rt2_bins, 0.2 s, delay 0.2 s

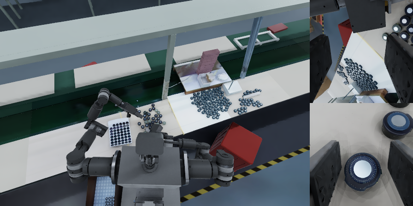R 337 63 24, 36 61 -71, 86 -50 1, 37. L 370 94 259, -18 -70 -69, 52 53 -67, 42. Camera -134 -15 1278, 52 0 -86, 2 -100 1

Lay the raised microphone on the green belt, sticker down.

0 130 123 144 126 128 125 147 129 128 137 151 110 118 131
